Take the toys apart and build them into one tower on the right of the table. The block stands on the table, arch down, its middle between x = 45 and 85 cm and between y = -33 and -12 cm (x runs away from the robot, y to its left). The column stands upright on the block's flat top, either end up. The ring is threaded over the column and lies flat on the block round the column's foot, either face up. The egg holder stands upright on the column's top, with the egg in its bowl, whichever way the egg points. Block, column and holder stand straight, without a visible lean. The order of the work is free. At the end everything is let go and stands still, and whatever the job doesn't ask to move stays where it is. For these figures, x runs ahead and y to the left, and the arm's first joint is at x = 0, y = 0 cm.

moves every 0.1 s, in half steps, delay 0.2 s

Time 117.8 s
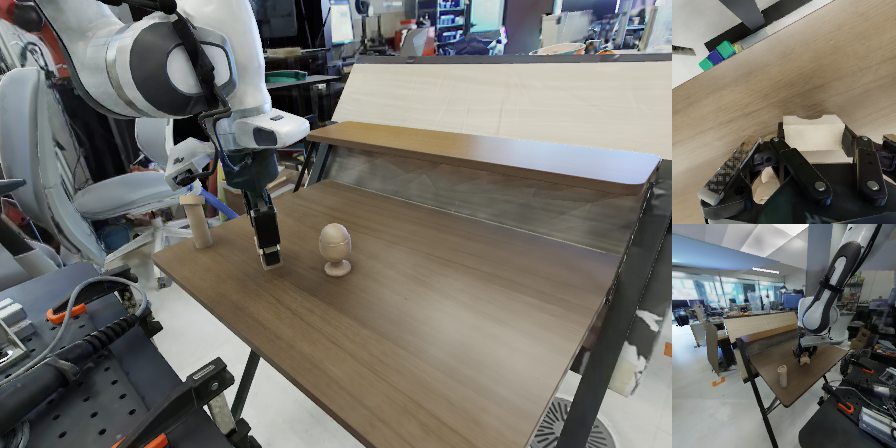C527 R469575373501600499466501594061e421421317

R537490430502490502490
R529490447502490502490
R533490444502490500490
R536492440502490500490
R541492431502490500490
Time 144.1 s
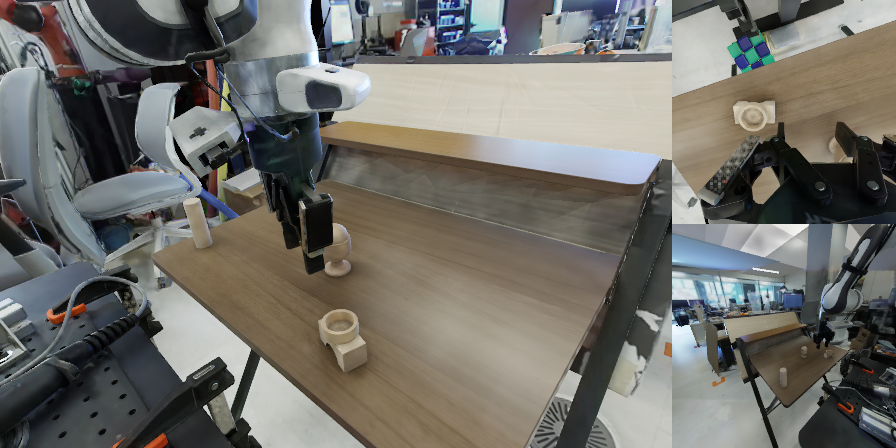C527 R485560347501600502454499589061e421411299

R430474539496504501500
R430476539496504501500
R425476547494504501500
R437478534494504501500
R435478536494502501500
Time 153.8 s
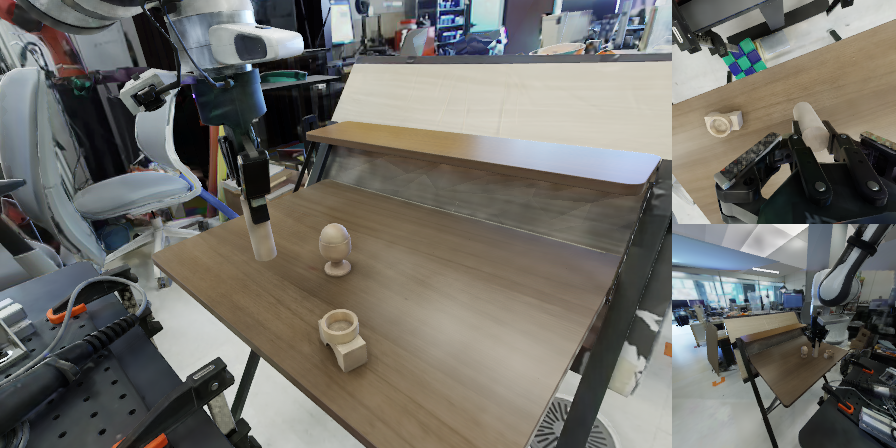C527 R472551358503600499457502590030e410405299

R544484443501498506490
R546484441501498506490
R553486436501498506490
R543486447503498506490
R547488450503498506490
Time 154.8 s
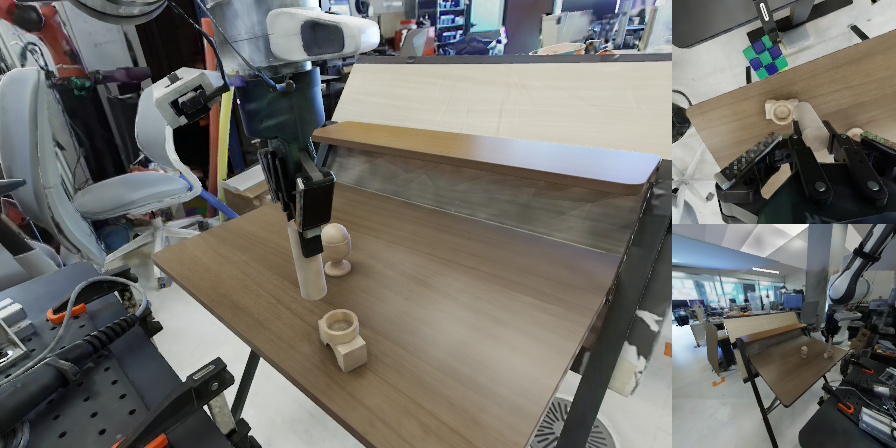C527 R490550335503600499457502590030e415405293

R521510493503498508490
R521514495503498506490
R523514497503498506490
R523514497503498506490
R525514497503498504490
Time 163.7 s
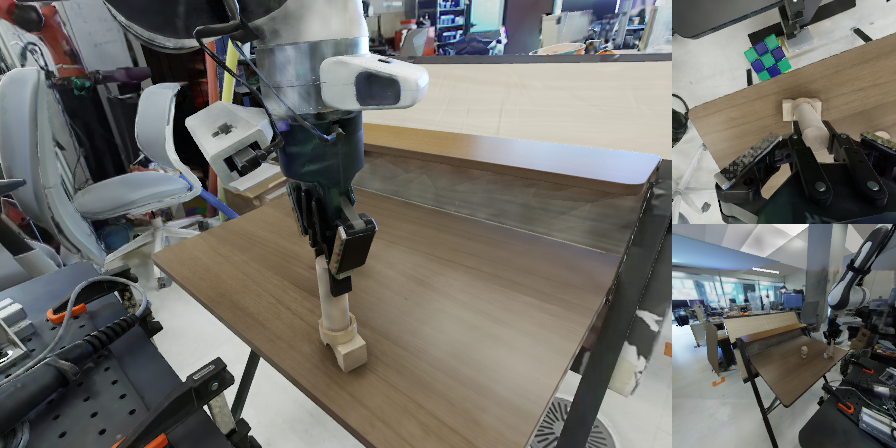C527 R495558330498600499456500590030e423410295

R511512505
R509510505
R507506505
R508502503
R506500503
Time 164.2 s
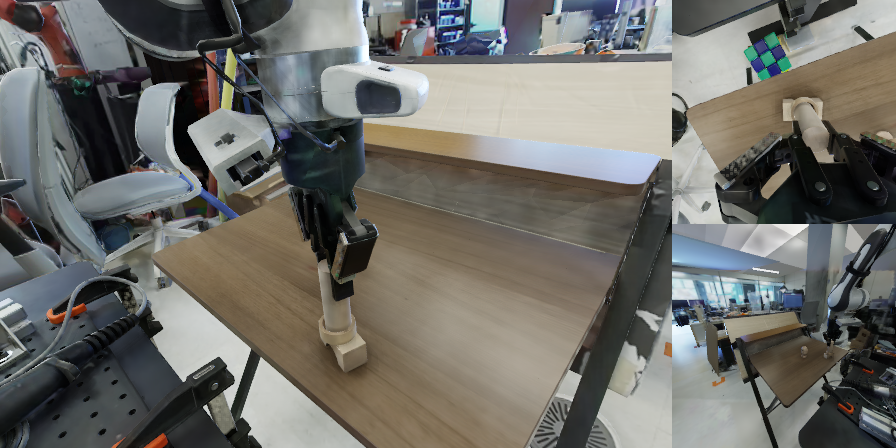C527 R496560331499600500456500590030e423411295

hold
hold
hold
hold
hold
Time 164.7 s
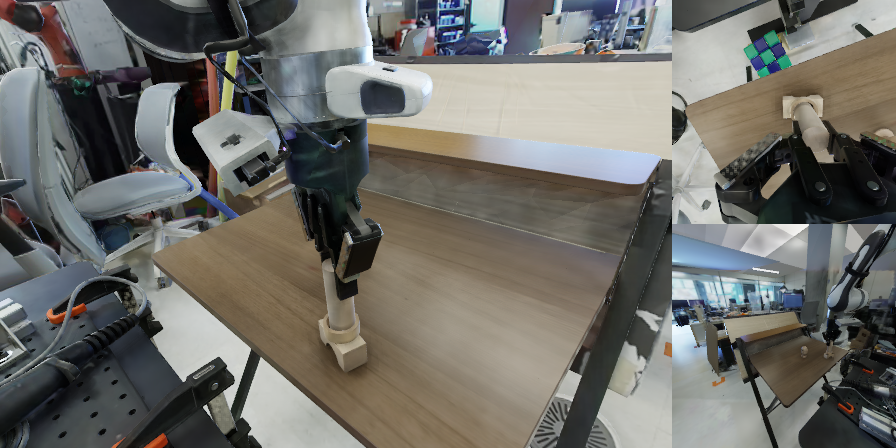C527 R497560331500600500456500590030e424411295

R498502500
hold
R498502500500498500516
R498502500500498500516
R498502500500498500516
R500502500500500500510
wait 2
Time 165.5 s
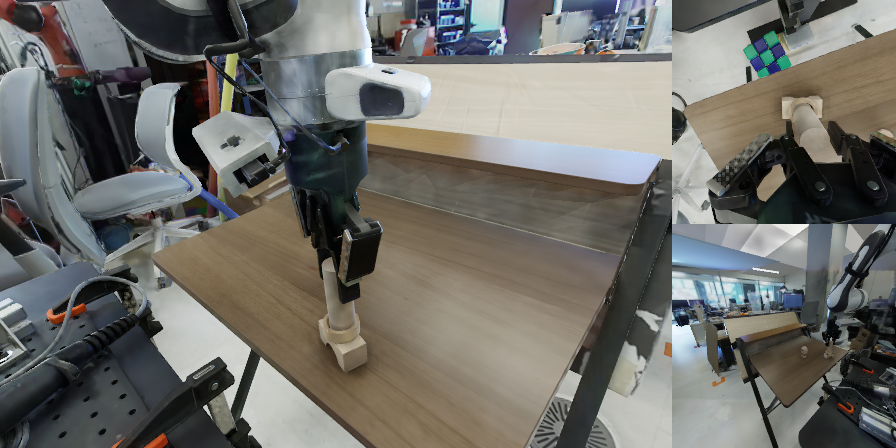C527 R496560331499600500456500590046e424412295

hold
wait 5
R500474498500500500534
R498450498500500500534
R497426506498500500531
R490408513498500502522
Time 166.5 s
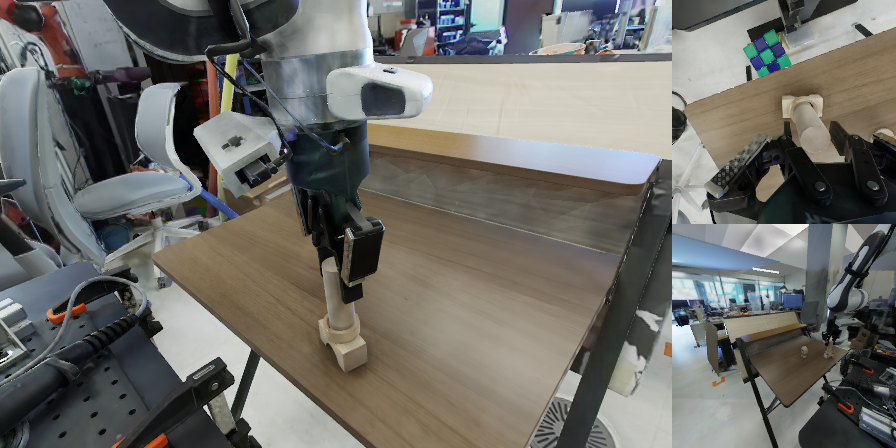C527 R497559332501600500456500590057e423411295

R485422538498500502513
R479442566498500504505
R476466580
R476488590496502503500
R482500590494502503500
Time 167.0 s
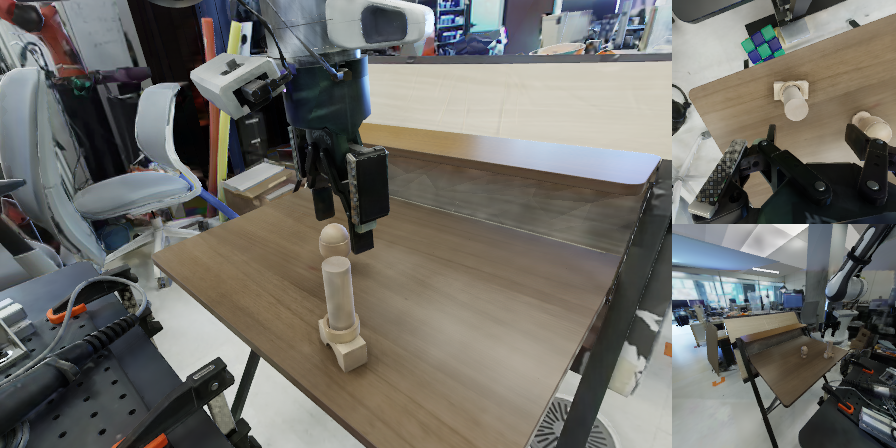C527 R498547340501600502455499589080e418408294

R486510593494502503500
R494512566494502503500
R496522564494502503500
R498528566492502501500
R497530572492502501500
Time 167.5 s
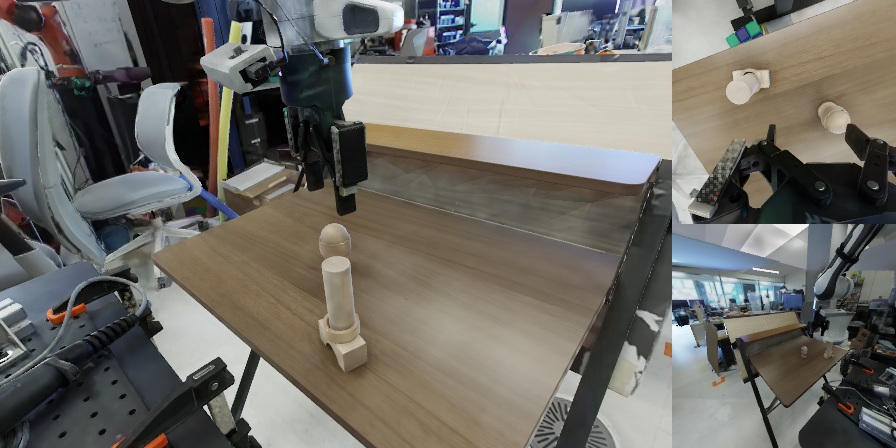C527 R495547356501600503454498589080e419410300

R494526564492502501500
R496534548492502501500
R498536532492502501500
R501538520492502501500
R502534516492502501500
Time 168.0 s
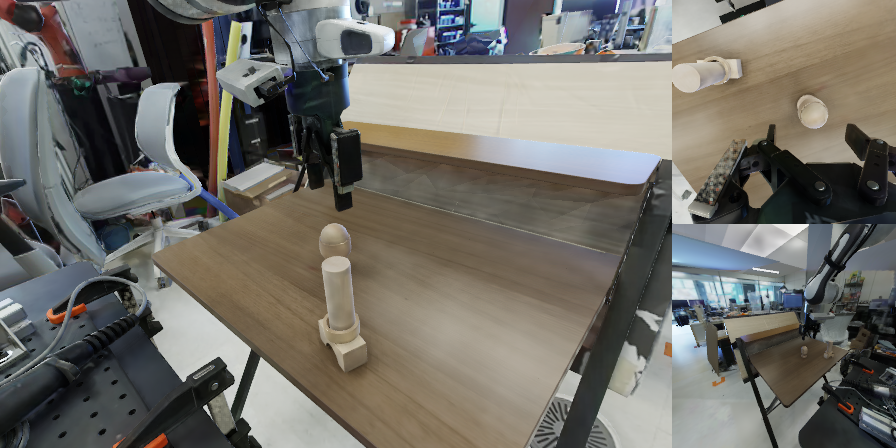C527 R494553367500600503455497589080e422415306

R502528516492502499500
R500524516492502499500
R498520514494500497500
R498520514494500497500
R498518512494500497500
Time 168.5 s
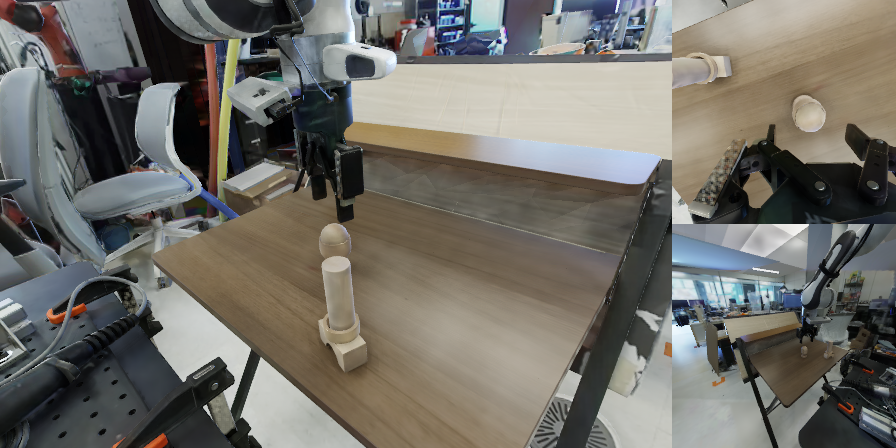C527 R494558370499600502455497589080e425419309

R500518512494500497500
R501514508494502497500
R501510506495502495500
R501506504495502495500
R500504502495500495500
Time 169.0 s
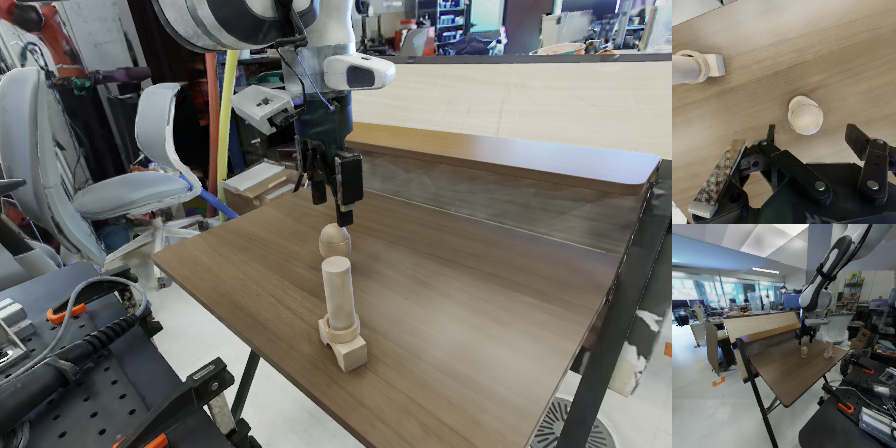C527 R494560372498600502455497589080e426420310

R500502502495500495500
R500502502495500495500
hold
hold
R502502498
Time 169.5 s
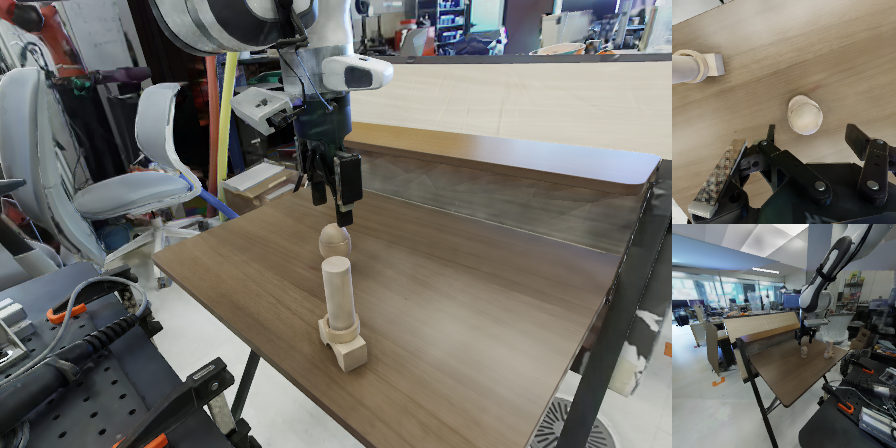C527 R494560372499600501455499589080e426421311

R505502495
R505500495
R504500497
hold
hold
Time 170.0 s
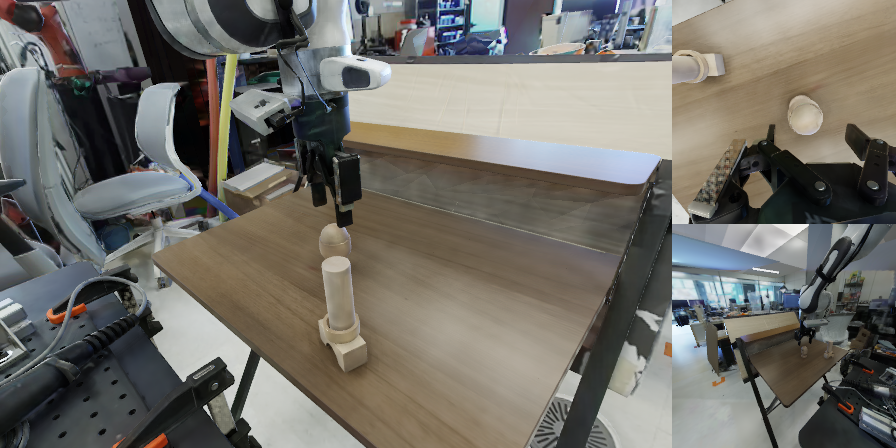C527 R494561372500600500456500590080e426421311

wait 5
R500522500
R500538500
R500546500
R502548502
R502542502
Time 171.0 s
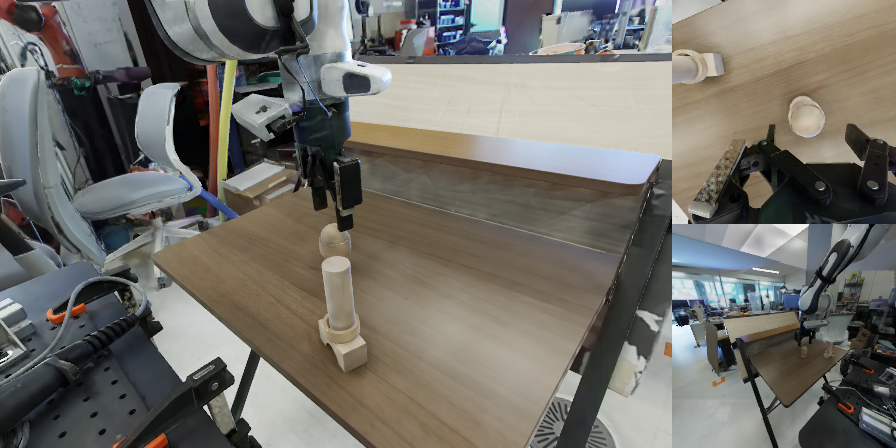C527 R494564372500600500456500590080e427422312

R504534502
R504526502
R504520502
R504512502
R502512502
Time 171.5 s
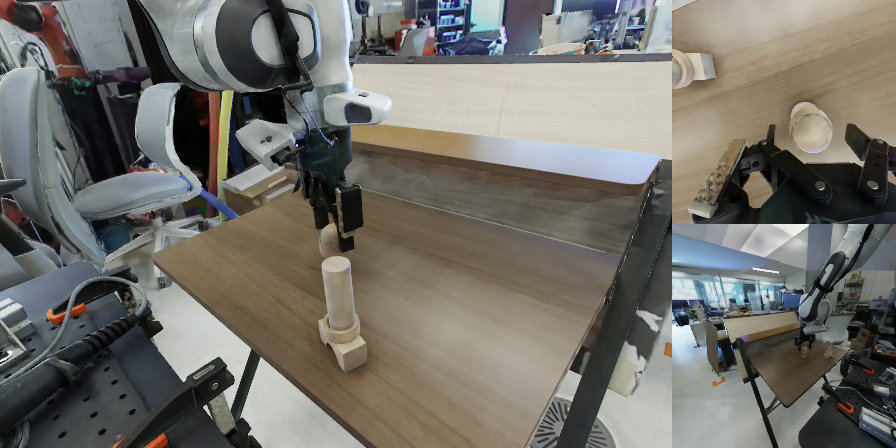C527 R494571372500600499456500590080e430426314

R502514502
R502518502
R502514502
R502510502
R502504502
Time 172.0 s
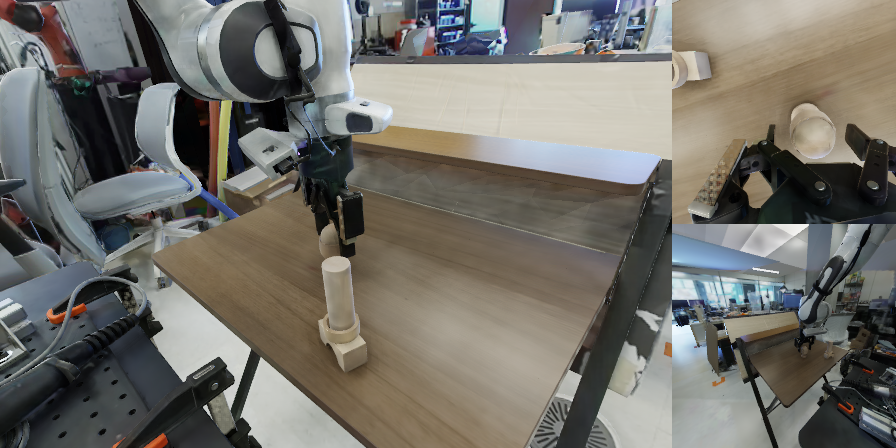C527 R494574372500600500456500590080e430428315

hold
hold
hold
hold
hold
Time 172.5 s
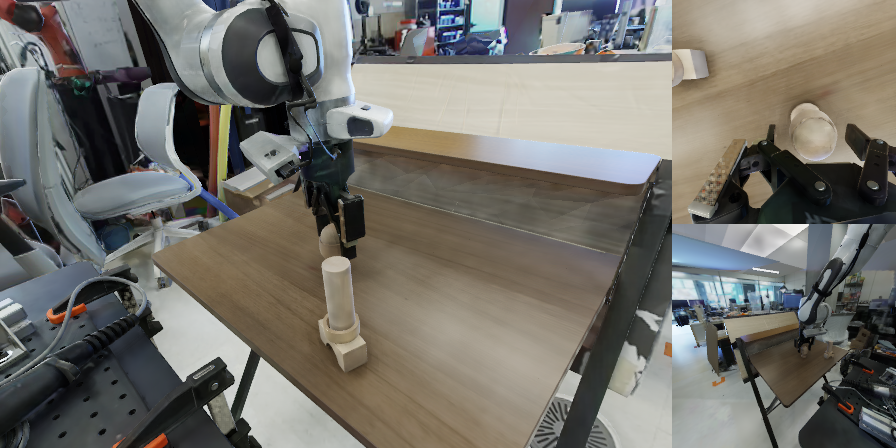C527 R494574372500600500456500590080e431429316

R498500498500500502460
R498500498500500502460
R498500498500500502460
R498500498500500502460
R498500498500500502460
R498500498500500502460
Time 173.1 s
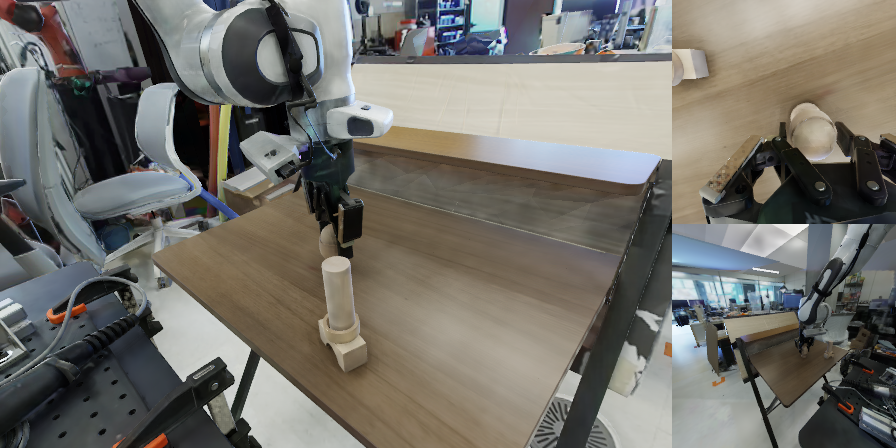C527 R494574372500600500456500590049e431429316

R498500498500500502460
R498500498500500502460
hold
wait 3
R498480500
R498460500
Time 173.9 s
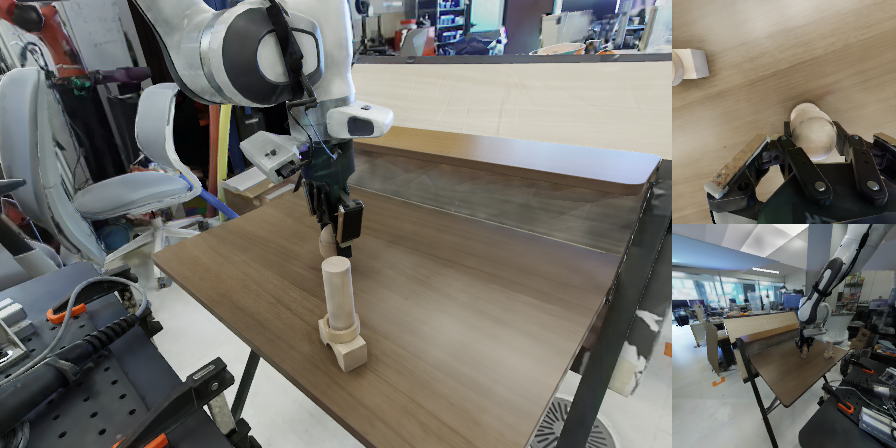C527 R494574372500600499455500590049e431428315

R499420494
R498382488
R498354466
R493342443
R488354408
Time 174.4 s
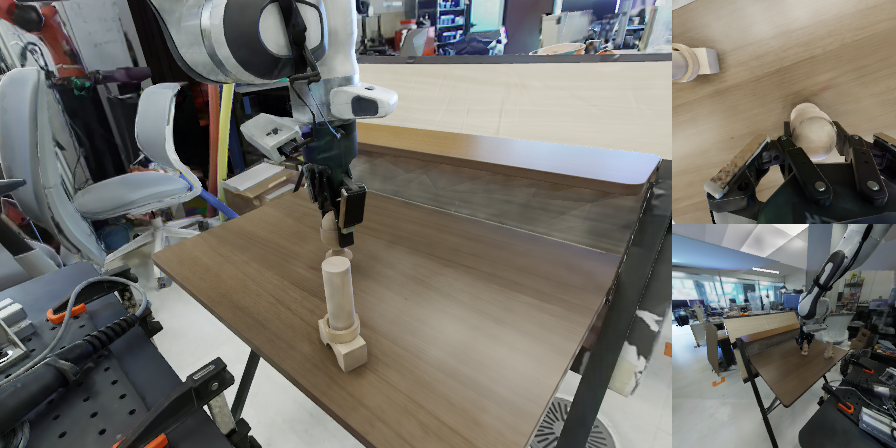C527 R497563372499600499455501589049e428423311

R483370385
R479404378
R477432384
R477450394
R477468426
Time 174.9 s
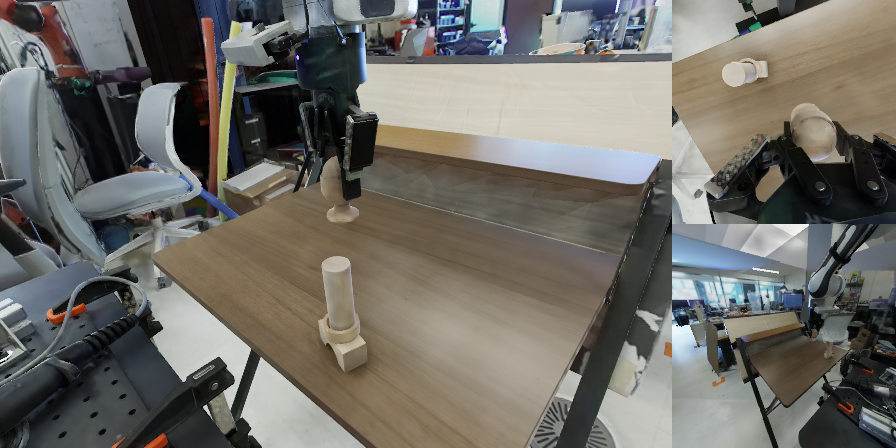C527 R499542354499600498455501589049e419410300

R478476433
R482482439
R484486439
R487486444
R489486460505500495490
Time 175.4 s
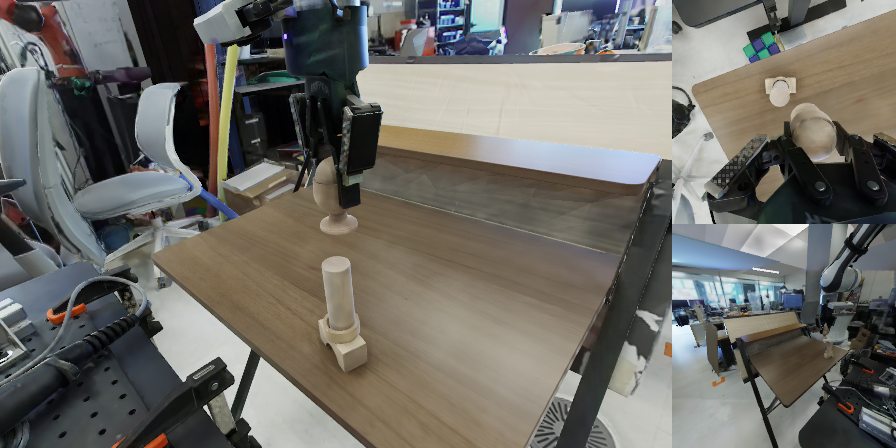C527 R498539340498600498455501589049e415406293

R491494475505500495490
R492502485505500495490
R494506487505502495490
R495508489505502493490
R499510490505502493490
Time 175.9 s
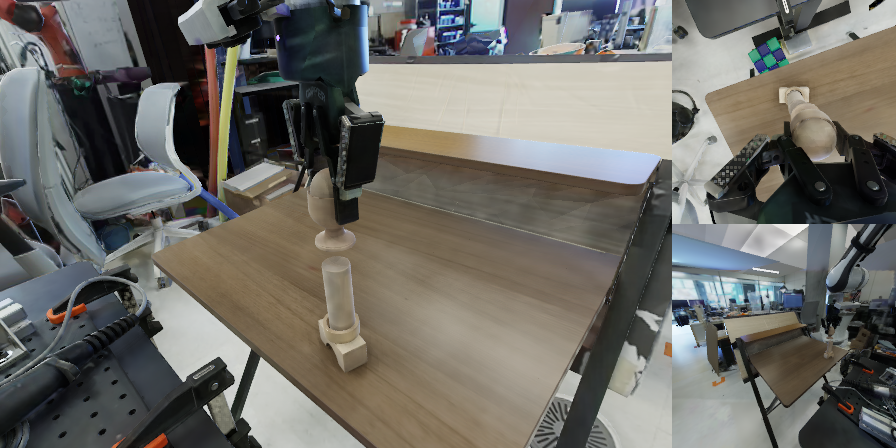C527 R497540333497600497455501589049e414405291

R501510490505500495490
R501512490505500495490
R503508492505500495490
R504506497505502495490
R504502501505502495490
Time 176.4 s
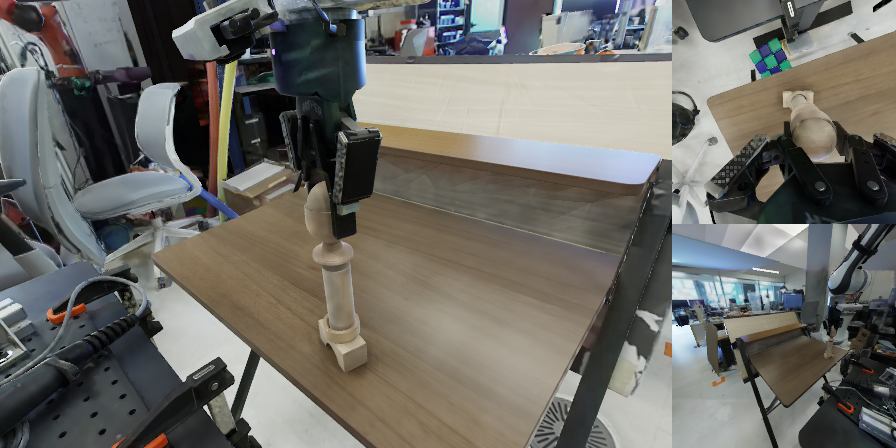C527 R496542331498600497455501589049e414405290

R504500502505502495490
R503500504505502495490
R503500504505502495490
R502500502505500495490
hold
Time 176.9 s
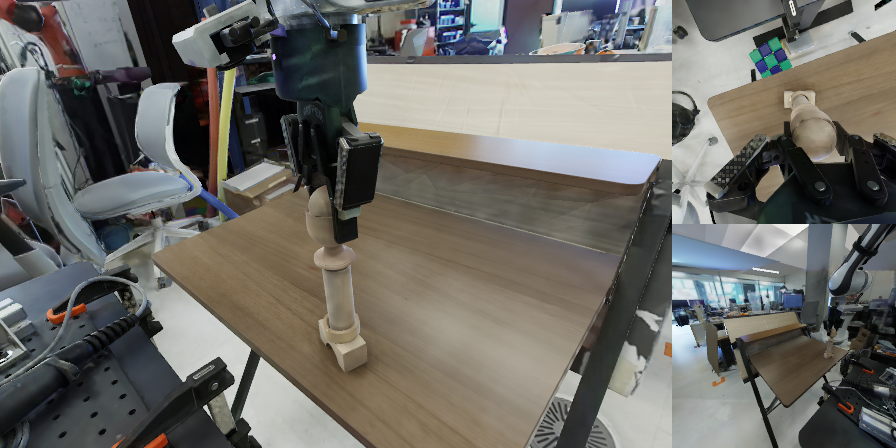C527 R497543331498600498455501589049e414405290

hold
R498496498
R498494500
R498494500
R498494500
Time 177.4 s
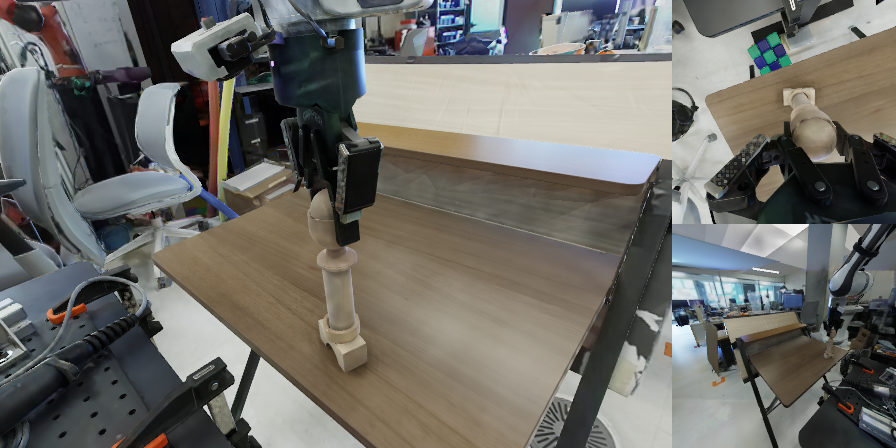C527 R497543331500600500455500589049e414405290

R498496500
hold
hold
hold
hold
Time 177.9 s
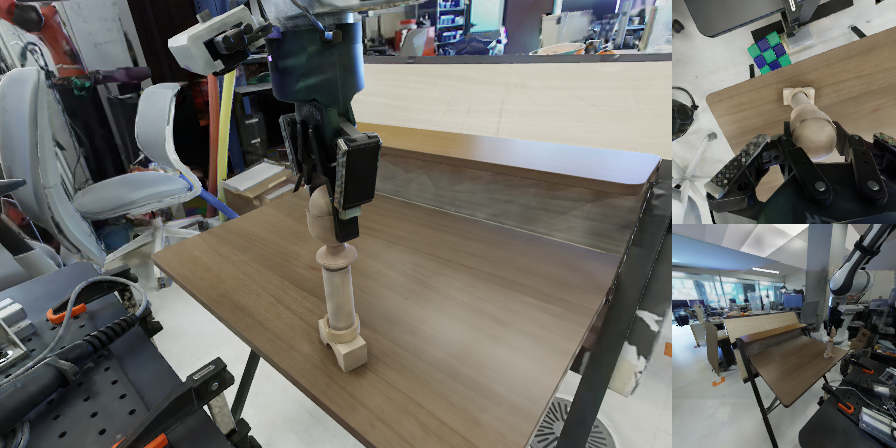C527 R497543331500600500455500589049e414404290

R498502500
R498504500
R498506500
R498508500
R500510500
R502510500
R504508502
R506508503
R506508503
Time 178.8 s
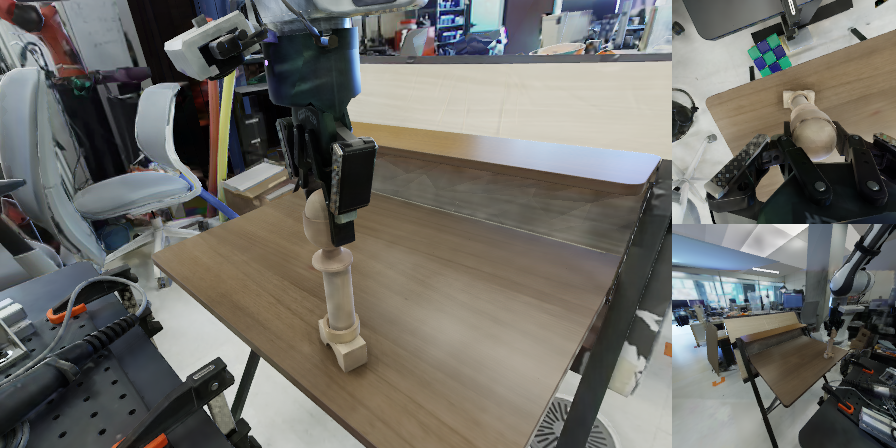C527 R496543330500600500455500589049e414404290

R506508503
R506508503
R506508503
R504506502
R504506502
R504502502
hold
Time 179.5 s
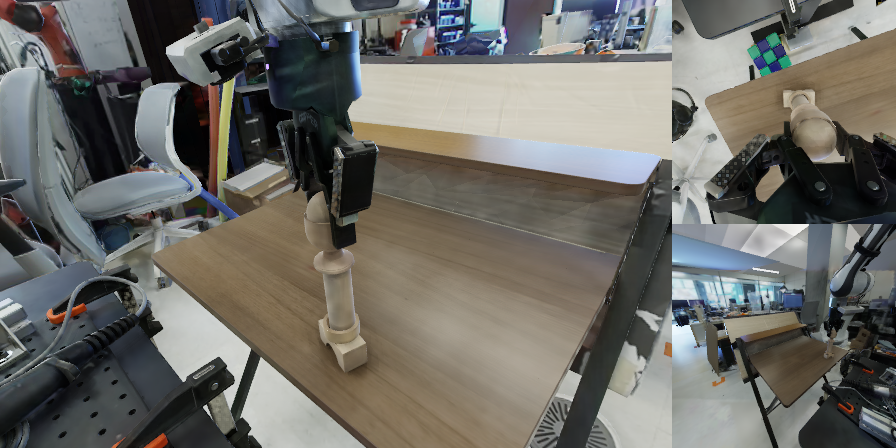C527 R496544331500600500455500589049e414404290

hold
hold
hold
hold
hold
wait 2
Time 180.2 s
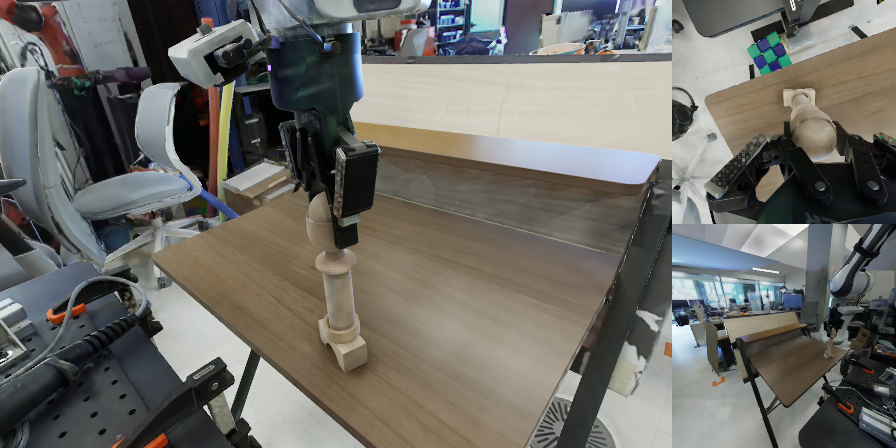C527 R497544331501600500455500589049e414405290

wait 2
R498502500
hold
R498502500500500502516
R498502500500500500516
R498502500500500500516
R498502498500500500511
hold
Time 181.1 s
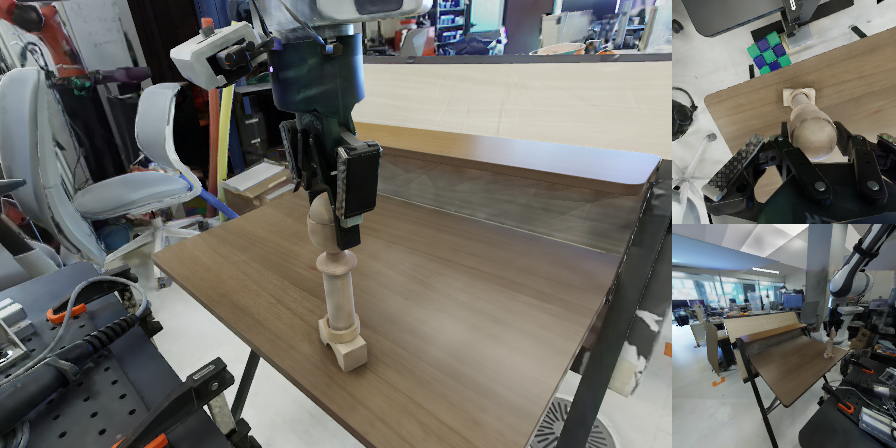C527 R497544331500600500455500589058e415405290

hold
hold
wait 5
R498482500500500500523
R498462500500500500523
R498430500500500500520
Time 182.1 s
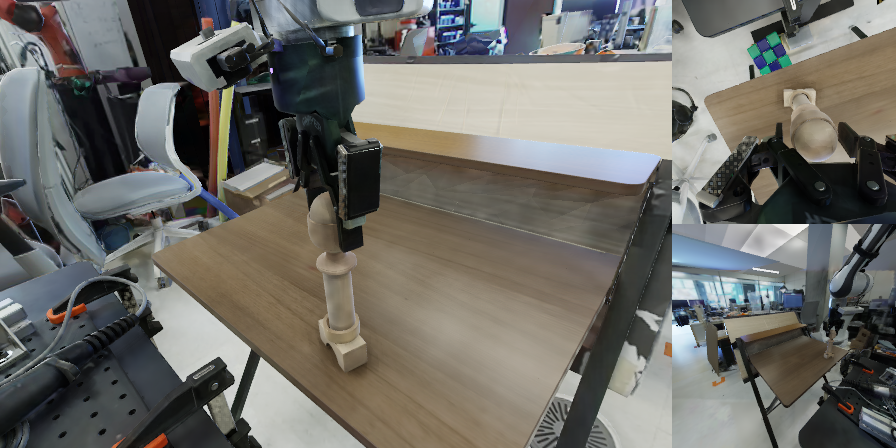C527 R497545331500600500455500589068e414404290

R496402499500500502511
R496380499
R494370497
R495404495
R493440495
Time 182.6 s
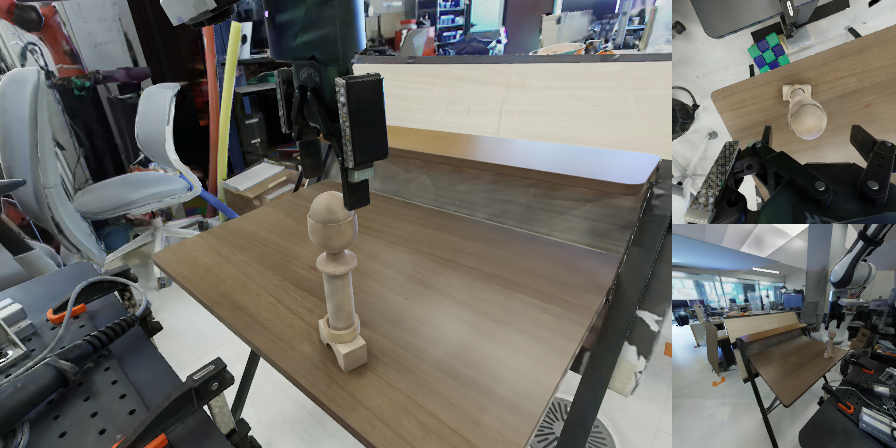C527 R497531332500600501455499589088e409402287

R493474493
R493492493
R495498493
R495498493
R497496496
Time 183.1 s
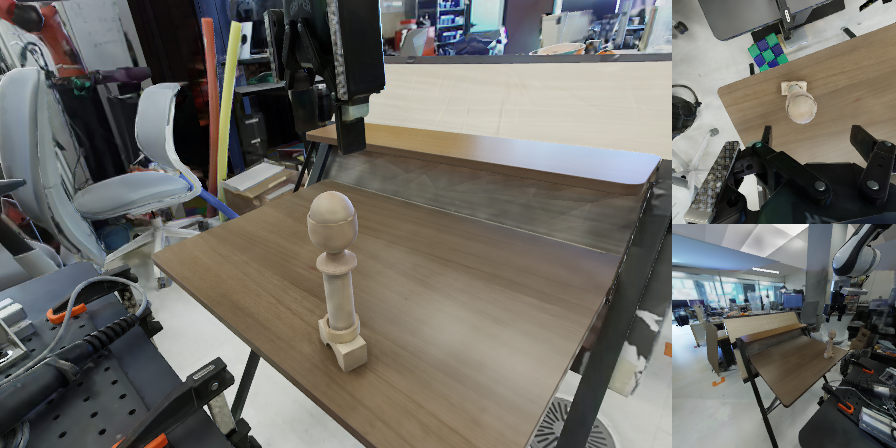C527 R497524331500600501455499589088e404400284

R499496496
R501496496
R501496496
R500496498
R500496498
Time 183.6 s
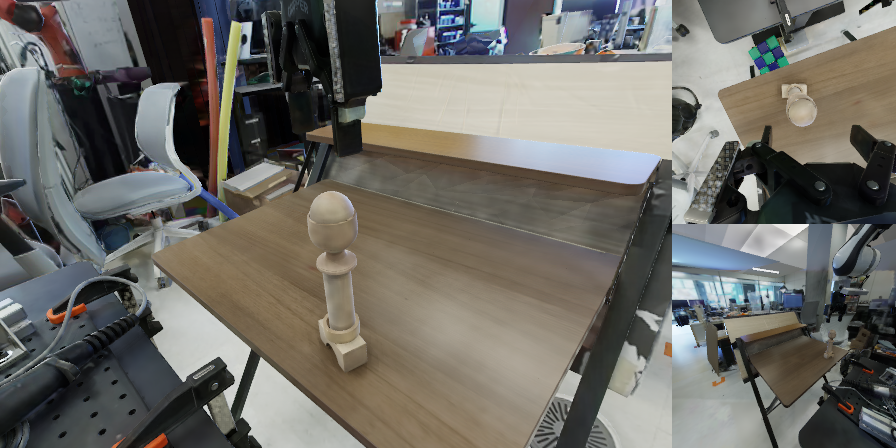C527 R496524331499600500455499589088e404400284

hold
hold
hold
hold
hold
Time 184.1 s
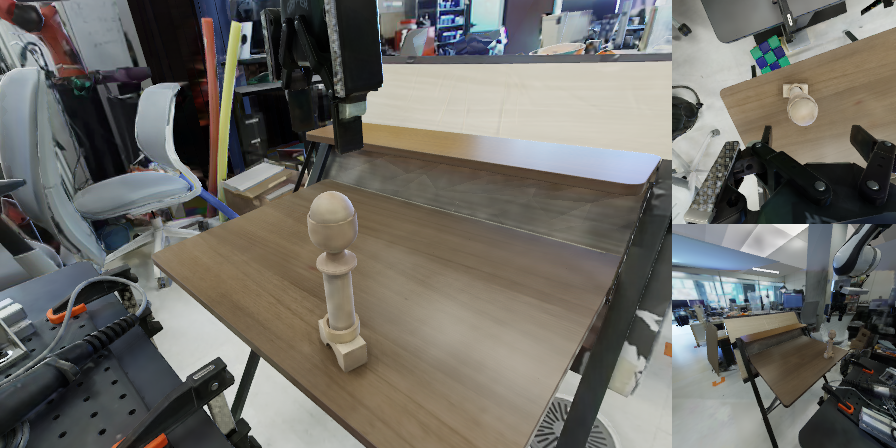C527 R497523331500600500455500589088e404399284

hold
hold
hold
hold
hold
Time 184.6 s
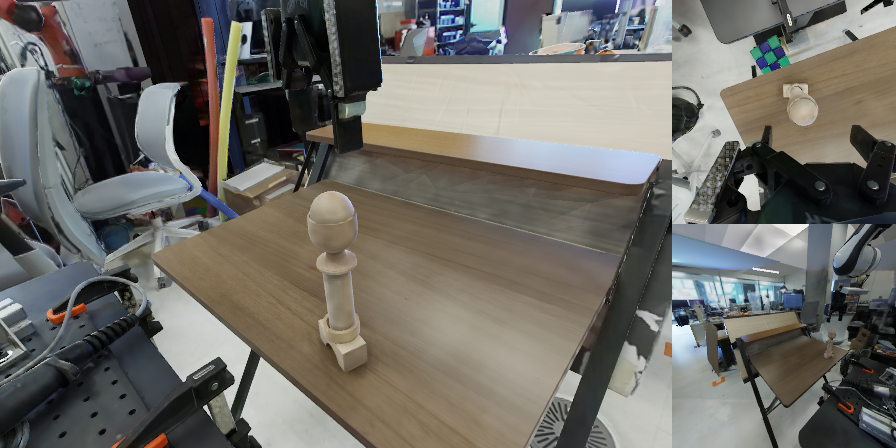C527 R497523331500600500455500589088e404399284

hold
hold
hold
hold
hold
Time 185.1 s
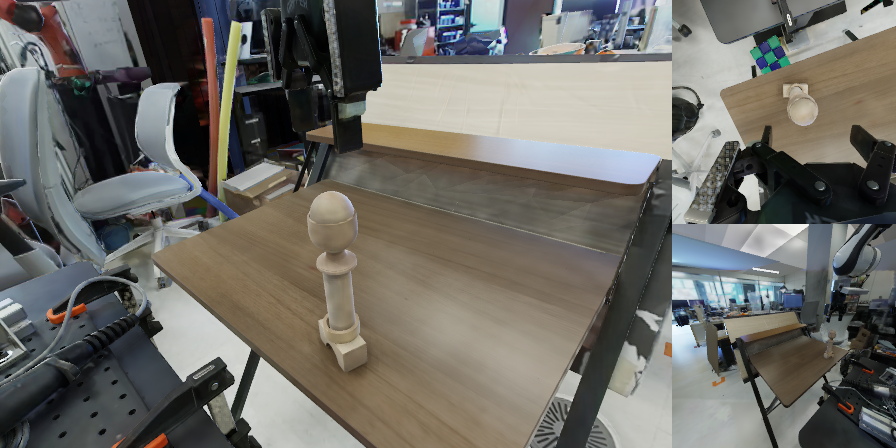C527 R497523331500600500455500589088e404399284

done
